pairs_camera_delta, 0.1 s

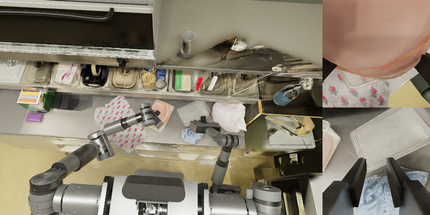R 216 85 1264, -21 -23 95, 97 8 24, 21. L -44 80 1293, 11 28 95, 67 69 -28, 74. Camera 1315, 0 -38 -92

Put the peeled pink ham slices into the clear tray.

R: position x=+0 y=+0 z=+0 grip=-1 | L: position x=+0 y=+0 z=-1 rotation rx=-0.1 ry=+0.3 rz=-0.3 grip=-19
